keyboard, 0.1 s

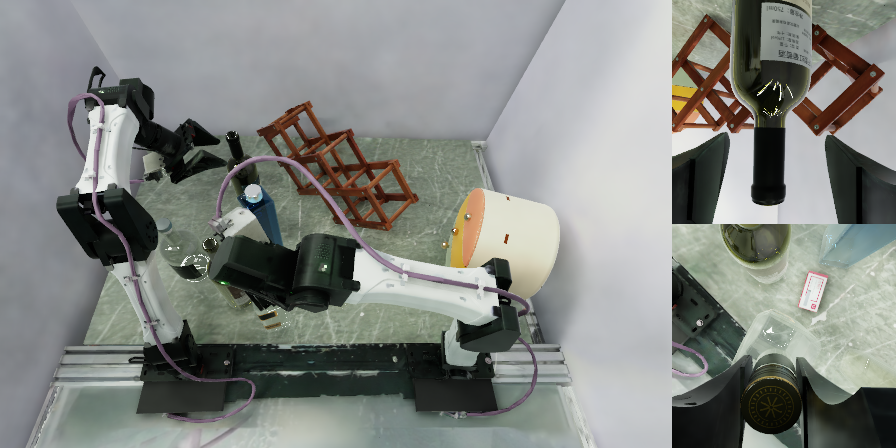R -112 581 226, -49 74 46, 68 0 73, 29. L -269 612 565, 53 82 22, -38 1 92, 70. Camera 854, 3 85 52, 100 -4 0

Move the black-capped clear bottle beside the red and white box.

R> x29
